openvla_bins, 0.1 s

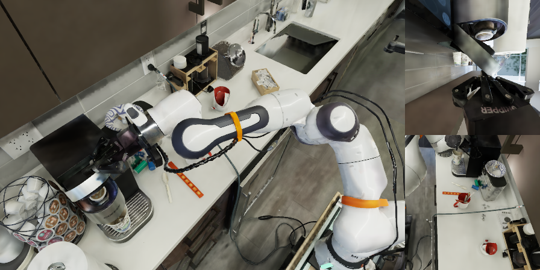R -303 95 675, -80 58 -12, 55 65 -53, 0. Camera 999, -1 -62 -79

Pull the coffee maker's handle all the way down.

132 135 129 130 129 125 0
